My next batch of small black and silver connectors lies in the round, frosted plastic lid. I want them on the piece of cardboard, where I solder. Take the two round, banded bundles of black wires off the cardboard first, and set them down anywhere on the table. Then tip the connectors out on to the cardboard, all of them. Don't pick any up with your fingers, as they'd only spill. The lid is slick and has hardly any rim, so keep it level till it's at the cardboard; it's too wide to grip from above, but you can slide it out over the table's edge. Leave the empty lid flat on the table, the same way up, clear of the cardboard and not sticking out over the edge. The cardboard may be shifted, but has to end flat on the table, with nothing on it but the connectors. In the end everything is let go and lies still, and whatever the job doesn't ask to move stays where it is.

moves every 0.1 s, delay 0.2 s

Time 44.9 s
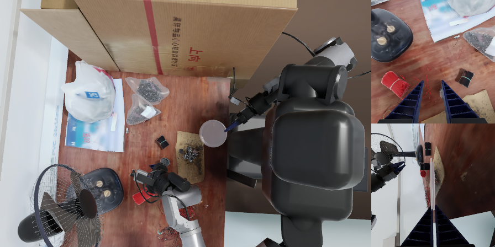C586 R551775264419525447520597515006e638703326 L463754218445581522537500593038e526673148

R521518525497511507495
R515525515497506507495
R507525506497502507495
R504524502498500505495
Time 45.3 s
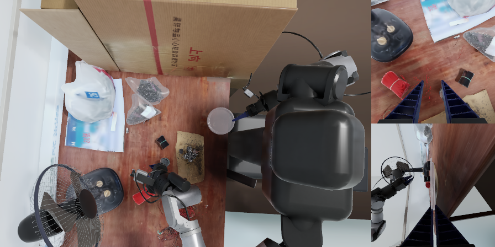C586 R561780276409513461512599505006e640707316 L463754218445581522537500593038e526673148

R502518500
R501512500
R501506499500500500517
R501502498500500501517
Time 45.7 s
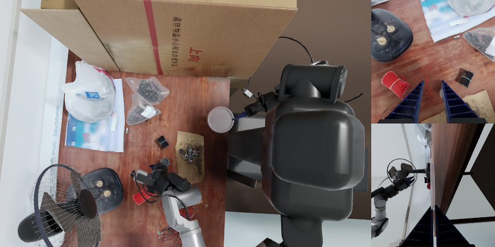C586 R562788278408506462505600502006e630718311 L463754218445581522537500593038e526673148

R501500499500500500512
hold
hold
R502502500
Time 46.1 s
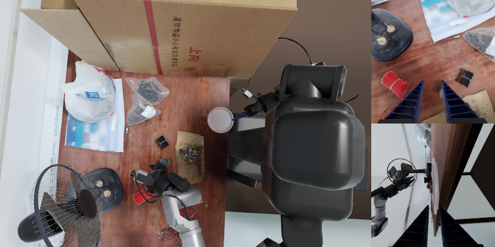C586 R562788277408505462504600502022e628719310 L463754218445581522537500593038e526673148

hold
R507501494501500495500
R513502489503500491500
R515500489505500486493
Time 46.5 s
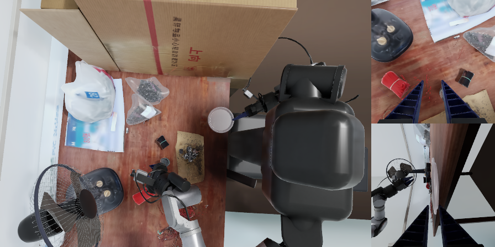C586 R562789277408507462506600503022e630717310 L463754218445581522537500593038e526673148

R511499491507500482493
R506495494507500482489
R501494496507500482493
R499495498506500485490
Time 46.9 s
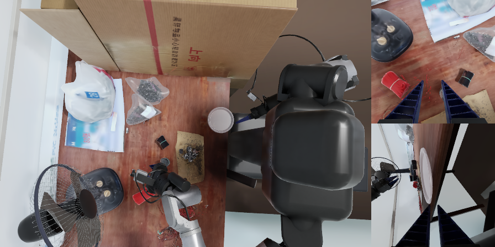C586 R568791274412532464529595512014e643705313 L463754218445581522537500593038e526673148

R498494499505500488493
R499497500503500493500
R499497500
hold
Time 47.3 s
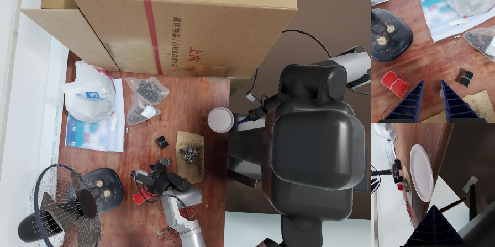C586 R568790273421552467549585520000e650694316 L463754218445581522537500593038e526673148

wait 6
R496502502
R492503503
R484501504
R479500504
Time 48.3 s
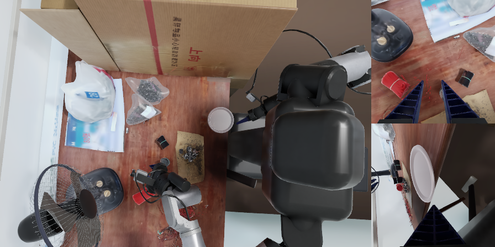C586 R568790273422553468550585520000e650693316 L463754218445581522537500593038e526673148

R475498504
R474498505
R476498504
R478498503
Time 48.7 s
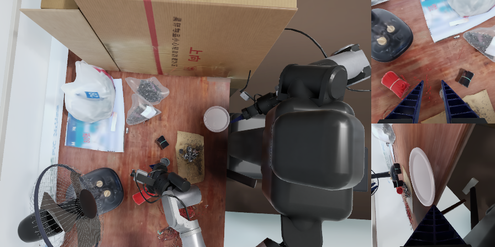C586 R561791275422554468550584520000e647696319 L463754218445581522537500593038e526673148

R487498501
R494498500
hold
hold
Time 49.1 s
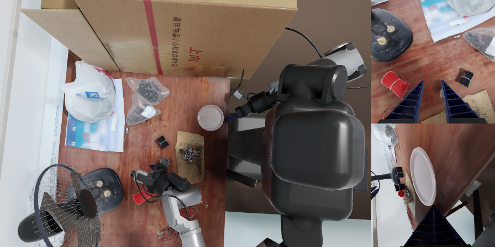C586 R553790276422553468549585520000e644699321 L463754218445581522537500593038e526673148

R506491502499500504500
R512482504497500506500
R515471504496500508515
R510460503496500511515
R506464502496500510536
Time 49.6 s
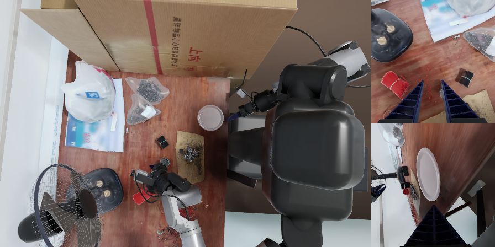C586 R555786277419549467545587519000e645697321 L463754218445581522537500593038e526673148

R504471501497500508527
R501485501499500504514
R500496500
hold
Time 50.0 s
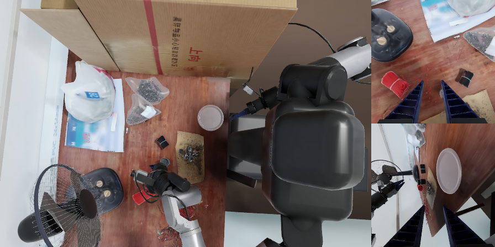C586 R558771278413535464532594513039e649689322 L463754218445581522537500593038e526673148

hold
hold
hold
hold
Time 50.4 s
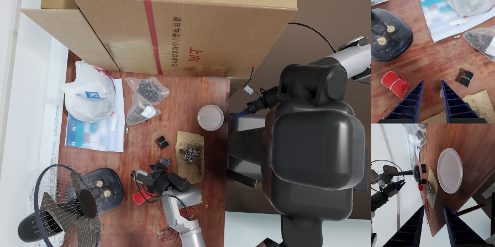C586 R558771278413535464532594513040e649689322 L463754218445581522537500593038e526673148

hold
hold
hold
hold
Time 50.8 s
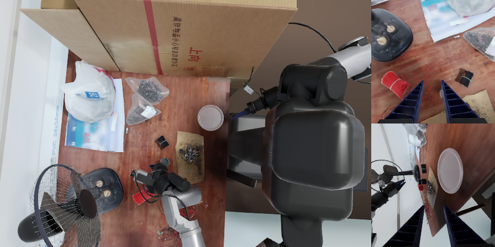C586 R558771278413534464532594513040e649689322 L463754218445581522537500593038e526673148

hold
hold
hold
hold
